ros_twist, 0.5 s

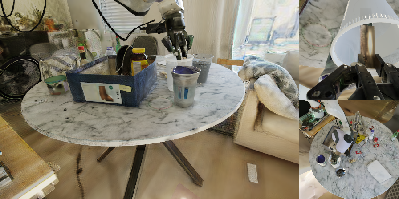R 659 -360 132, -25 -38 -89, 87 -48 -4, 24. Camera 92 -646 280, 69 56 -46, 61 -79 -5

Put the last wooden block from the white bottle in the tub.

twist: {linear: {x: -0.001, y: -0.001, z: -0.028}, angular: {x: -0.01, y: 0.00, z: 0.00}}
gripper: {position: 0.000}
